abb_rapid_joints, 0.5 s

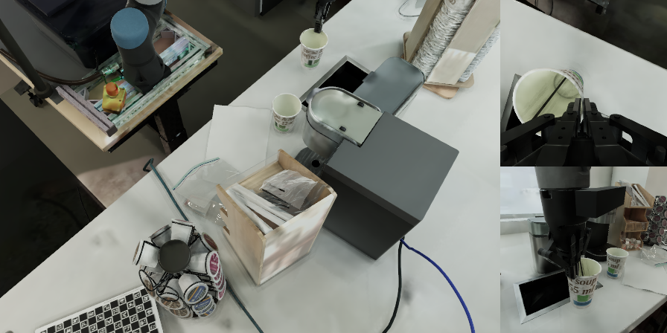R joints -149 -74 90 -104 -97 189, 453 389 171, 5 -11 -99, -37 92 -12, 4. Camera 935 -486 1105, -30 35 -89, 75 66 1
MoveAbsJ [-149.3,-74.4,89.6,-104.1,-97.2,189.1], vmax, fine, tool0;
g_MoveTo 4.1;

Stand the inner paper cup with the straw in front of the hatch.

MoveAbsJ [-147.4,-71.7,88.2,-105.1,-97.1,190.9], vmax, fine, tool0;
g_MoveTo 3.8;
